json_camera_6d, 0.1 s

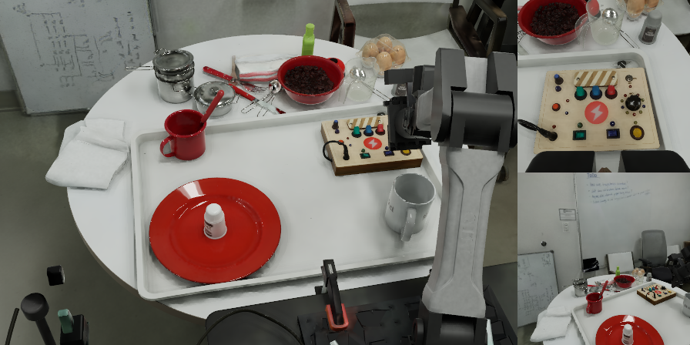R 275 -54 1195, -9 -6 99, 99 -7 8, 0. Camera 947, 0 -69 -73
{"arm": {"position": [0.275, -0.054, 1.195], "rotation": [-0.066, -0.996, -0.063, 0.994, -0.071, 0.083], "gripper": 0.000}}

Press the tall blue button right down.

{"arm": {"position": [0.257, -0.070, 1.215], "rotation": [-0.064, -0.996, -0.062, 0.994, -0.069, 0.080], "gripper": 0.000}}
